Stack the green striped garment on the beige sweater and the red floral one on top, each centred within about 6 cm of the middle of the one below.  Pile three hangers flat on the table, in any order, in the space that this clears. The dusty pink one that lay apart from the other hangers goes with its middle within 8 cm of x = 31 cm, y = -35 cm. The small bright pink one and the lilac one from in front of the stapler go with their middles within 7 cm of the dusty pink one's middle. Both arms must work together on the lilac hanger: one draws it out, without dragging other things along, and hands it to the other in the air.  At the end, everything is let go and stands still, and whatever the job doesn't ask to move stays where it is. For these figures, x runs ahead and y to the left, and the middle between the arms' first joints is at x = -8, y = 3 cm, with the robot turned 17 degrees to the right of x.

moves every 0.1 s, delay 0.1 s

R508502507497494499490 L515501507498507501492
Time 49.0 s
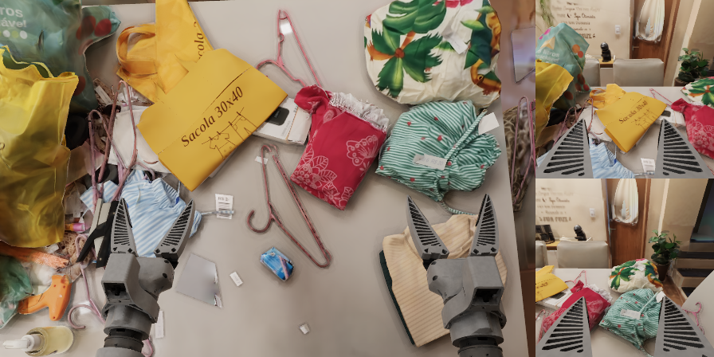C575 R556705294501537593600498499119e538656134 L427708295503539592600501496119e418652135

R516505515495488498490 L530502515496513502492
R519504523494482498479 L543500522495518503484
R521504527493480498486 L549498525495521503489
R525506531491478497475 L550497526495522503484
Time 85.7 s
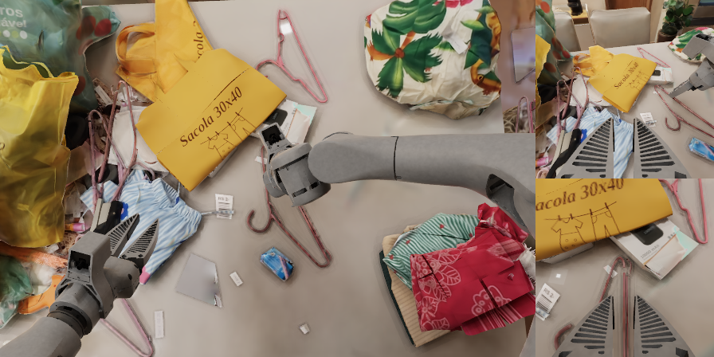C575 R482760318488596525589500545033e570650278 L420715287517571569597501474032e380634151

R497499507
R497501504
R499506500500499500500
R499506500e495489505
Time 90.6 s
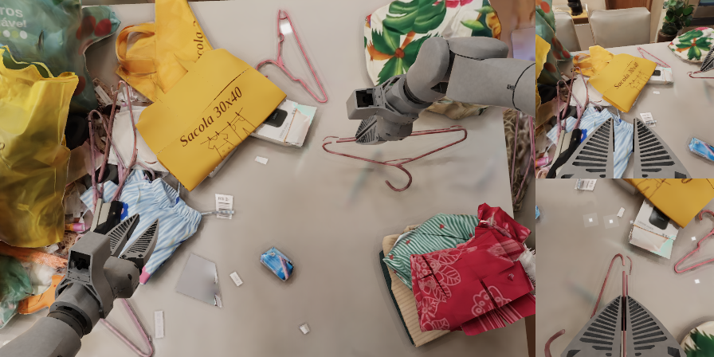C575 R526750335471596498491500600004e587621275 L420715287517571569597501474032e380634151

R510529501500496500497
R505526499
R501519499
R500513501
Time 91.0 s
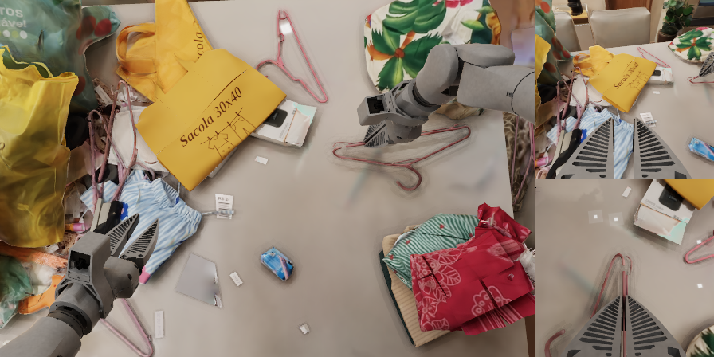C575 R530760335471596496486500599004e586628275 L420715287517571569597501474032e380634151

R500507502
R500503502
R500501502501499499524
R500500503501499499524
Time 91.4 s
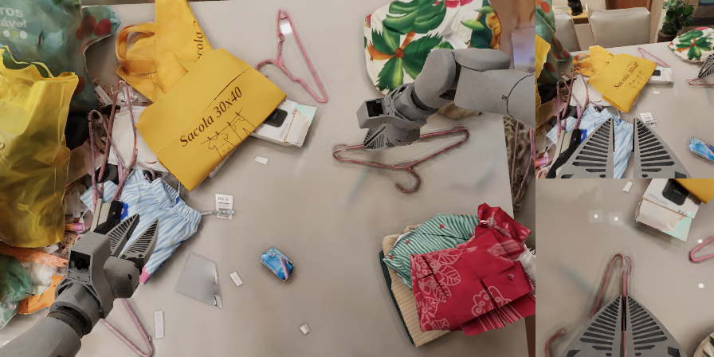C575 R530762335471596496486500599007e585630275 L420715287517571569597501474032e380634151

R500500503501499500519
R501501502
hold
hold
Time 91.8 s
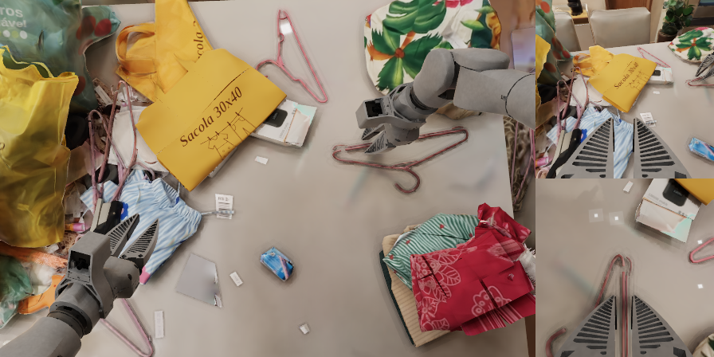C575 R530762335472596496485500599025e586629275 L420715287517571569597501474032e380634151

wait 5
R500484501500501500506
R499467502500502500506
R492459514501509502507
R485460523502517505505
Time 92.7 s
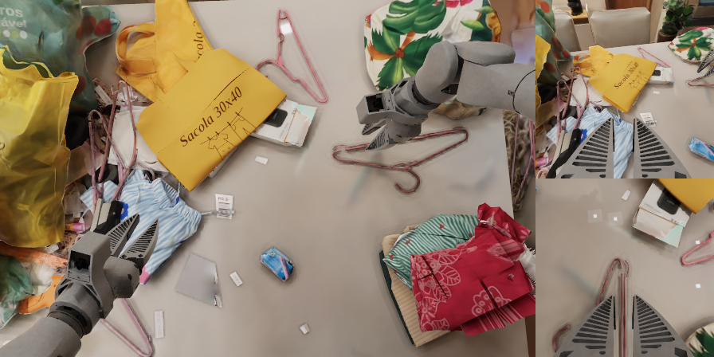C575 R529753338470596498489499599031e587626274 L420715287517571569597501474032e380634151

R480475531504522507500
R480489532504524507500e505510496
R480498530503524507500e502518497
R482505525501524507500
